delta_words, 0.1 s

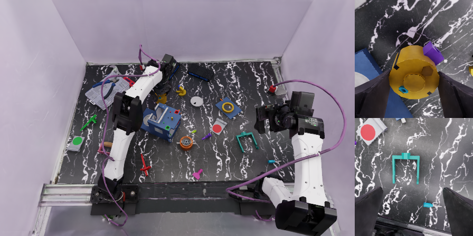R 343 756 410, -16 76 62, 97 0 25, 85. L -100 897 648, -25 92 29, 77 1 64, 60. Camera 962, -1 87 50, 100 1 0

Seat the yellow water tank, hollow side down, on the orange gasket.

R open 1 L right 1 up 4 near 1 tipaway 0 close 41
